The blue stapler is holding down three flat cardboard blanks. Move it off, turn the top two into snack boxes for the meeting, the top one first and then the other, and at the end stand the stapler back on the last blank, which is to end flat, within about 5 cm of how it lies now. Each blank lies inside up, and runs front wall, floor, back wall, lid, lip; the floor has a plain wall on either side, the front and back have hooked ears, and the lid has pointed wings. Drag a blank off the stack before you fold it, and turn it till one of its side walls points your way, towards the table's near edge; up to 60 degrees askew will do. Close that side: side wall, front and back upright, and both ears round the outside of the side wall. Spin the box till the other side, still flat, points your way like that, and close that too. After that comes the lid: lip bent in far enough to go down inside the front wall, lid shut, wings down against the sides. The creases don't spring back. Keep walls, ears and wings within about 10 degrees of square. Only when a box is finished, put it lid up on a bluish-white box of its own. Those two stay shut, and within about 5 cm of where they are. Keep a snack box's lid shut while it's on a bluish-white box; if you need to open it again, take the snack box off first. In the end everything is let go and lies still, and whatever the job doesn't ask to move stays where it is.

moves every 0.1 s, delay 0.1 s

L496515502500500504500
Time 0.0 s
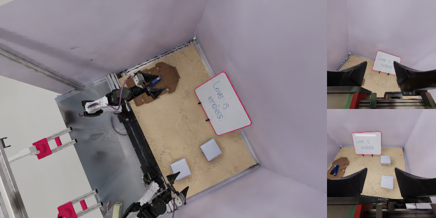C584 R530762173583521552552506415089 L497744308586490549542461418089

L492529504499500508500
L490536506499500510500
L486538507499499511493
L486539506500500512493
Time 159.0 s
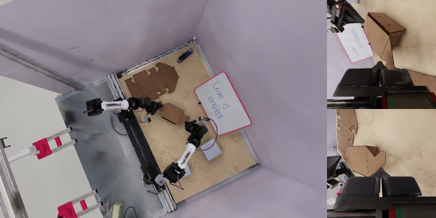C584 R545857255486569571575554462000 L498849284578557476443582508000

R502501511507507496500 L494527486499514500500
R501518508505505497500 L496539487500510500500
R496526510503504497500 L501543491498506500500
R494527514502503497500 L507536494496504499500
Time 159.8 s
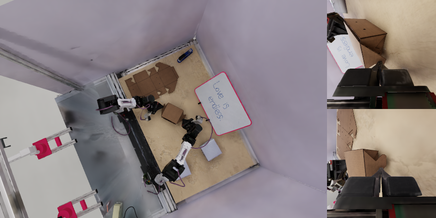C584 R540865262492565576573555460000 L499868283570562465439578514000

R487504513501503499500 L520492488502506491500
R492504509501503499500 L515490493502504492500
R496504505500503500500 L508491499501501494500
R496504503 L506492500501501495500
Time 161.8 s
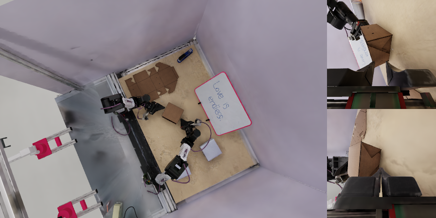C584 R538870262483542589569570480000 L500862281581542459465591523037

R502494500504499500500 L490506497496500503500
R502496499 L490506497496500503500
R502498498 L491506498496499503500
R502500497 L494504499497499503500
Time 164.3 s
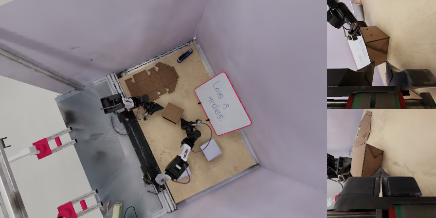C584 R538869262482538591569571484000 L497864281580542458462591519037

R493508514500497500500 L506505503501497498500
R494504513 L509493501502498495500
R497500510 L512490498502499495500
R499497507 L514494495501500497500
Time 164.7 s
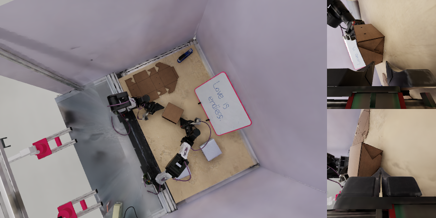C584 R536872264480539590568571484000 L498868282581543460461590518037

R501495506 L516495494
R501495506 L518488496
R501495506 L518481498501498497500
R501497504 L516480499500498496507
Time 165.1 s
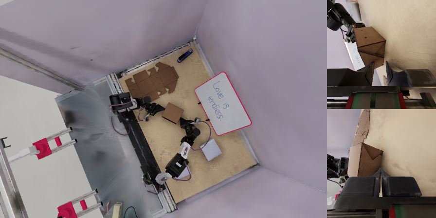C584 R537872265480539590569571485000 L500868279580544459461590519037

R500500502 L513481499500498497507
R499502500 L512485498499499497516
L512487498499500497512
R499499500 L513486497498500496519
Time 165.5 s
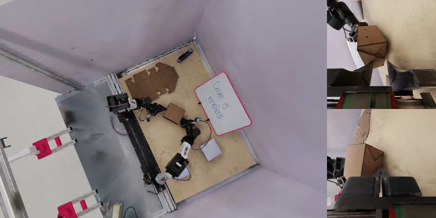C584 R537871265480538590569571485000 L503865279581542460462591518051

R500499500 L514485496498500495512
R500499499 L516483494497500493519
R501499499 L519483493496500490511
R501499499 L523484492495500487516
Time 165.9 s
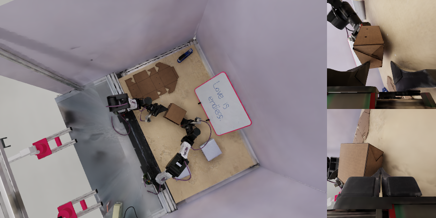C584 R537872265481539590569571484000 L504863278583539459464592516073

R502499499 L525483491494500484509
R501498499 L522480491494500485510
R499498499 L519476493495500487500
R497497499 L514472495497500491500
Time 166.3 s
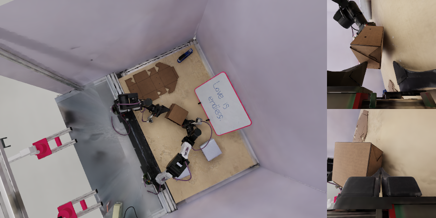C584 R540872265482539590569571483000 L509862277586529458473596512087

R498497498 L511471497498500493500
R500498498 L509472497499500494500
R501498498 L507475497499500495500
R502499498 L506481498
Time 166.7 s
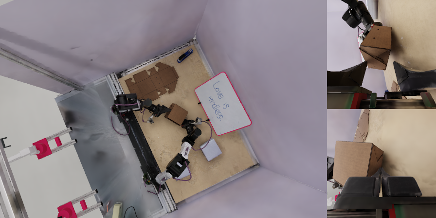C584 R539872265481539590568571484000 L510856276587524458478597510088

R502500498 L506485499
R502500497 L506483499
R502501497 L507483499
R503501497 L507486499
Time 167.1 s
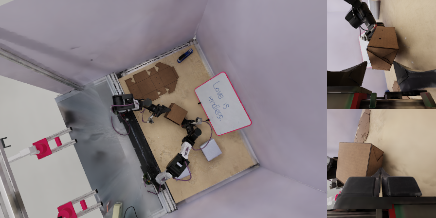C584 R539871265480538590568571485000 L510854276587524458478597510088

R502501497 L506490499
R502501498 L506491499
L506490499
L506489499
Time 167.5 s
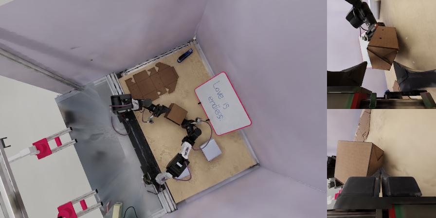C584 R538871265479538590569571486000 L510853276587524457478597509088

L506489499
L504491500
L502496500
hold
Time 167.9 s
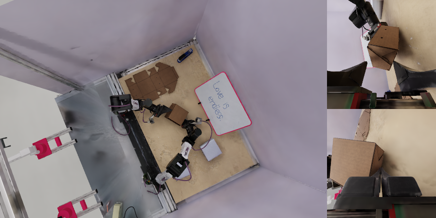C584 R538872265479538590569571486000 L512851275588522458480598509088

hold
hold
L500503500502501503500
L500506500503502505500
L500509500505503507500
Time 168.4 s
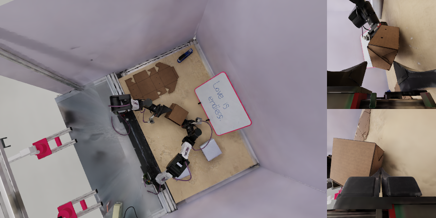C584 R539871265479538590569571486000 L512851275588522458480597509088

L500512499506504509500
L499516497506505510500
L499518496506505510500
L498516496505504508500
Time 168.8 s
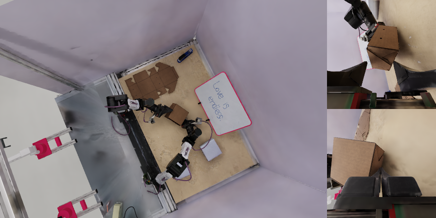C584 R539872265479538590569571486000 L513852276585530457473595513088

L500514495504504506500
R500499500 L502511494504503505500
R500500500 L503508496503503503500
R501500500 L503508496503502502500
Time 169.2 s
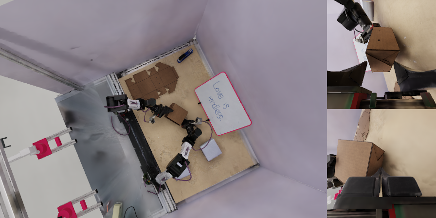C584 R539872265479538590569571486000 L514855275583536456468593515088

L502508497502502502500
L501509497502502502500
L501508499
L500507499
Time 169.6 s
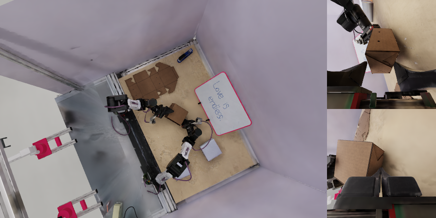C584 R539872265479538590569571486000 L514855274582536456467593516088

L500507499
L500507499
L500507499
L499504499
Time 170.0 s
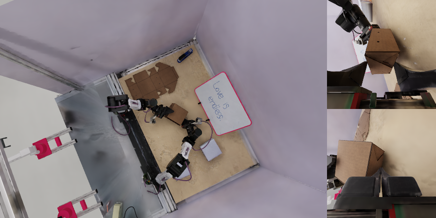C584 R539872265479538590569571486000 L515856274582537456467593517088

hold
hold
L500499499500500499477
L500499499500500500477
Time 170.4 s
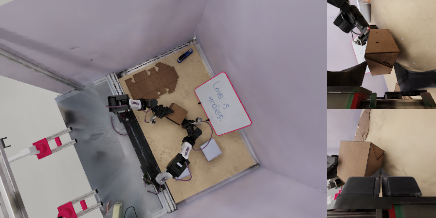C584 R539872265479538590569571486000 L514857274581539456466592518085

L500499499500500500483
L500499500500500500491
L500499500500500500491
L500499500500500500491
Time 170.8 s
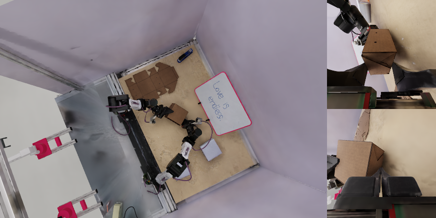C584 R539872265479538590569571486000 L514857274581539456466592519075

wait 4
R503489493499500497500 L497493501
R507479486498500495500 L495487502
R508466479496501493500 L495483502
R508452475495501491500 L496481502
R505453478495501491500 L498487501
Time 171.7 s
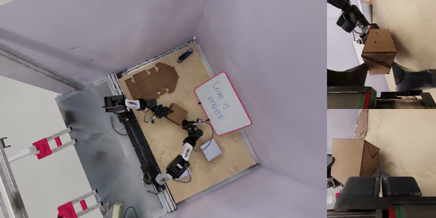C584 R541869261480541589570570483000 L513853274581538456467592519075

R499457477491502491500 L501491499499501499490
R495466474486504493500 L504492498498502499490
R494466472483505493500 L507490496498503497490
R497471479487504493500 L507490496498503497490
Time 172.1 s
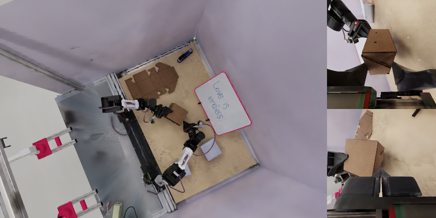C584 R541856256484548586573564478000 L514850274581538455467592519075

R498466479487505492500 L509490494497504496490
R496467476485505493500 L510491492496504496490
R493464471482506493500 L513490490496505495490
R493469477486504494500 L511490492496504495490
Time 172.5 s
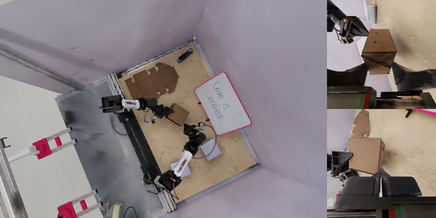C584 R542846251490558581575558468000 L516848273581536453469593519075

R493468473487505492514 L514487489496505494490
R495472468487505492507 L517485487495506494490
R496470463485506492505 L521484485495507493490
R500464461487506490500 L527484480494508493490
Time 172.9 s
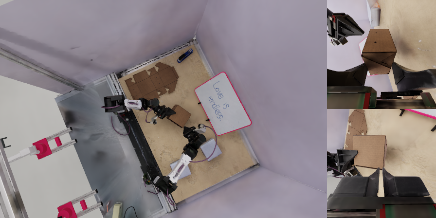C584 R541837245497566575575551458007 L520846270580533449473595518075

R504461458488507489505 L530485477494509493490
R506465454488507489506 L534485473493511493490
R504477463490506492505 L525487481494508494490
R508479461491506492507 L524488481494508494490
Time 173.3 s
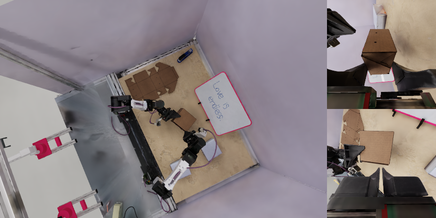C584 R542827238504572570577542452007 L528844264577528442478596517075

R509480459491506491507 L525489479495508494490
R512474454491507490505 L532488474494510494490
R509475464493505490500 L525491480495508495490
R510473463493505490507 L520492482495507496490
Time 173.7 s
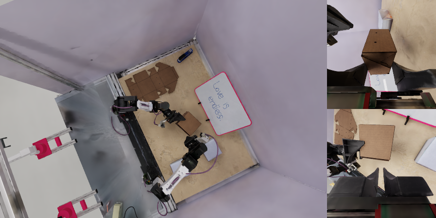C584 R545822228512576564575535444014 L536841258573522436484597515075

R510475461493505490507 L517492484495506497490
R513475454492506490505 L522491482495506496490
R510480462493505491500 L517494487496505497490
R508477462493505491506 L515496487496505498490
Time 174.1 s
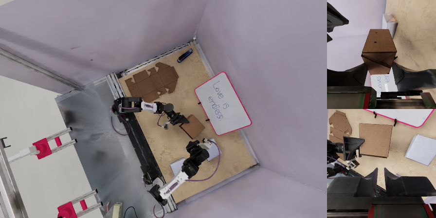C584 R550814218522577560574527438020 L544838252569517430488598513075

R508477461493504491506 L513497488497505499490
R512475455492505490505 L517495486496505498490
R509480462493505491500 L513498490497503499490
R508479462493504491507 L512502490497503500490
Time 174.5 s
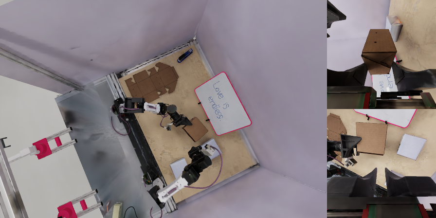C584 R554808209529578555572520434026 L549836249567514427492599512075

R506479463493504491507 L511502489497504501490
R509478461493504491505 L514500489497504500490
R508480464493505491500 L512501491497503501490
R505482468494503492507 L509504492497503502490
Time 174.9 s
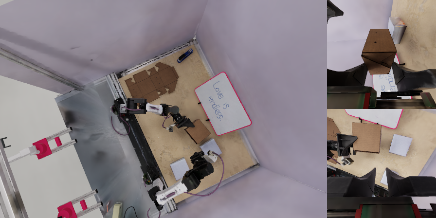C584 R558802201537578551570513430032 L553834245565512425494599511075

R502485472494503493507 L507507494497503503490
R502486474494502494505 L507507495498502503490
R501487477495502494500 L506508496498502503490
R500488480495502495500 L505507496498502502490
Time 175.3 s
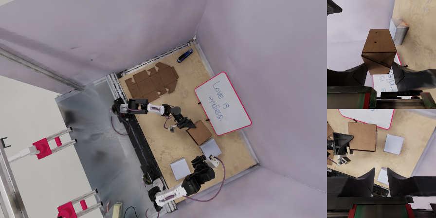C584 R560799196541577548569509428039 L555833244563511423495599510075

R500491482495502496500 L505507496498502502490
R499491483495502496500 L504508497498502502490
R500491483496502496500 L504507497498501502490
R501493483496502496500 L504506497498501502490
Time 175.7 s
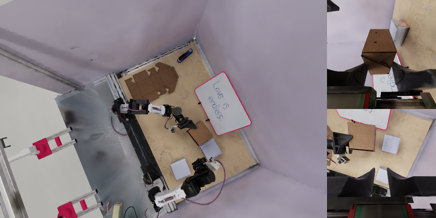C584 R561796192544577547568506427039 L556833243562511423495599510075

R500494485496502497500 L504506497498501502490
R499495489496501497500 L503507498498501502490
R498496491496501497500 L502508500498501503490
R498498492496501497500 L501508500498501503490
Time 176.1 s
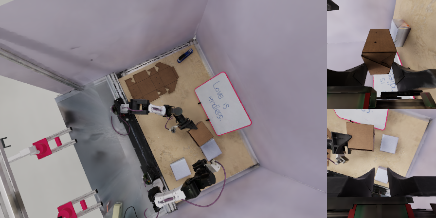C584 R562795190545577546567505426039 L557833242562510422496599509075

R498499492496501498500 L501508500499500503490
R498499492497501498500 L501508500
R498499494497501498500 L502507501
R498498495 L501505501
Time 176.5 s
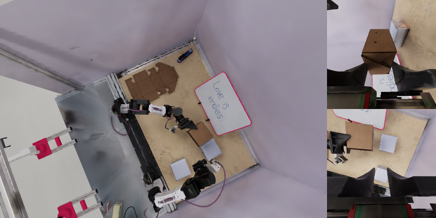C584 R562795189546577544567503426039 L557834242561511422494599509075

R498498497 L501502500
R498500498
hold
R500502501
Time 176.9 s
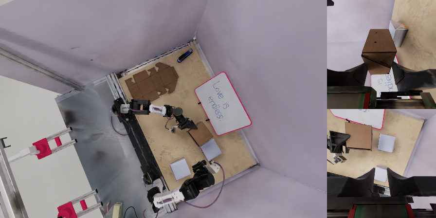C584 R561794188548577543566500425039 L557835242561511422493599508075

R500503501
R500503501
R500502501
hold
hold
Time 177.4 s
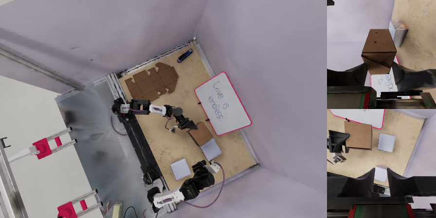C584 R561794188548577542566500425039 L557835242561511422493599508075

hold
L509499492500501499490
L518500484499503499490
L528502476499504500490
L531508470499505502490
L521512478500504504490
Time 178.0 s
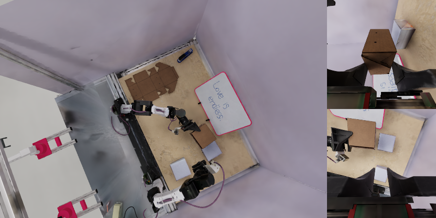C584 R561794188548577542566500425039 L564832237560508420497600508075

L521512479500503505490
L523512478500503505490
L521509482500503503490
L521512481499503504490
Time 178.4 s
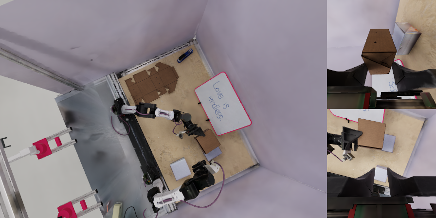C584 R561794188548577542566500425039 L572833229556508417498600508075

L519516480500503505490
L519515479499503504490
L516516479499502504490
L510522483499501504490
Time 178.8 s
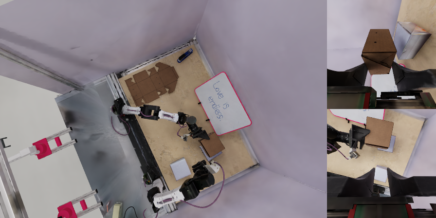C584 R561794188548577542566500425039 L578834224554507416498600507075

L508525486499500504490
L507525491
L506524495499498502490
L504520499499498500490
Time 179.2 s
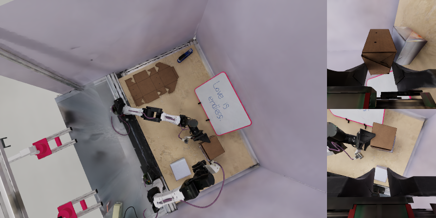C584 R561794188548577542566500425039 L581841218551508414494600506075

L503515501498498498490
L503510502498498497490
L503507502498498497490
L502504503498498498490
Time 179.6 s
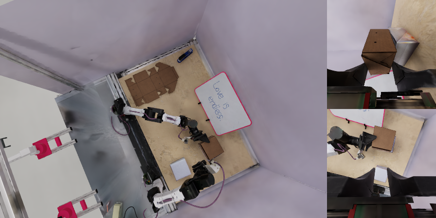C584 R561794188548577542566500425039 L581846217551508414494600505075

L502503503
L502503502499498499514
L502503502
L502504502
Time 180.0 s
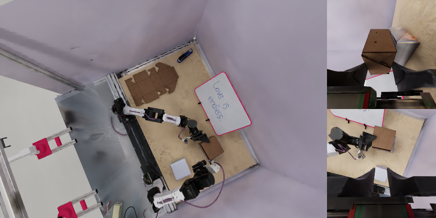C584 R561794188548577542566500425039 L581846217551506414495600504076

L502505502500498500491
L501505502500498501490
L501505501500499501492
L501502502
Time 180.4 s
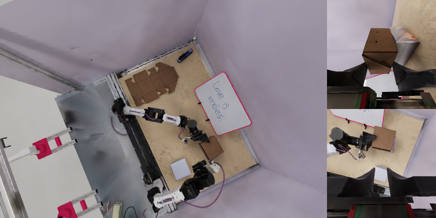C584 R561794188548577542566500425039 L581847217552506415496600504079

L500502501
hold
L497501502500500500510
L496500505500500500510
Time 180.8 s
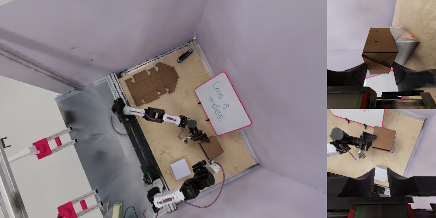C584 R561794188548577542566500425039 L582847218552505415496600504079

L487500516500500500508
L478501526
L480487525502500502500
L487472519503500503500
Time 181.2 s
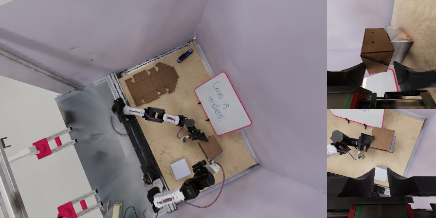C584 R561794188548577542566500425039 L579850219553505415497600504089

L496462505505501503500
L499457496506502501500
L503461490506502500500
L506465485505502499500
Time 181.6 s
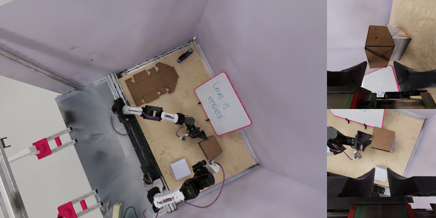C584 R561794188548577542566500425039 L577847223553511416490599507089

L506471485504501499500
L503477486504501499500
L502483489504501500500
L502485492503501500500
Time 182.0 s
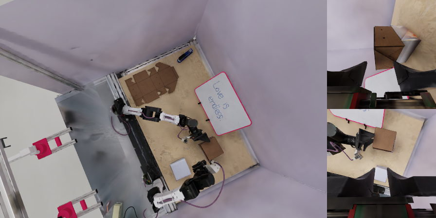C584 R561794188548577542566500425039 L580842219553513416490599509089

L503486493503501499500
L504487493
L504491492503501499500
L503494491
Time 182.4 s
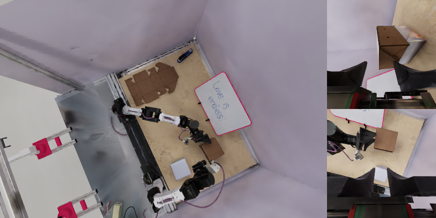C584 R561794188548577542566500425039 L581838217553514416490599510089

L501500493503501501500
L499505496503501501500
L499507498503501501500
L499505499
